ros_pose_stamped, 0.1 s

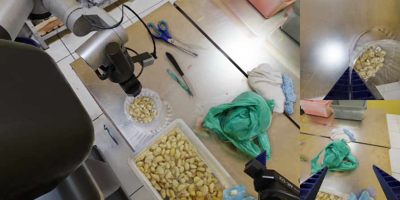R 439 -315 256, 79 23 -57, 28 -96 1, 103. L 289 113 59, 18 -18 -97, 0 -98 18, 4. Camera 166 -143 785, 20 26 -94, 82 -58 1
right_pose: {position: {x: 0.4393, y: -0.3147, z: 0.2558}, orientation: {x: -0.876, y: -0.129, z: -0.461, w: 0.062}}
right_gripper: {position: 0.1034}
left_pose: {position: {x: 0.2894, y: 0.1132, z: 0.0586}, orientation: {x: 0.992, y: 0.009, z: 0.089, w: 0.090}}
left_gripper: {position: 0.0040}

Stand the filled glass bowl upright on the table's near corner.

left_pose: {position: {x: 0.2895, y: 0.1132, z: 0.0586}, orientation: {x: 0.992, y: 0.008, z: 0.090, w: 0.090}}
left_gripper: {position: 0.0000}
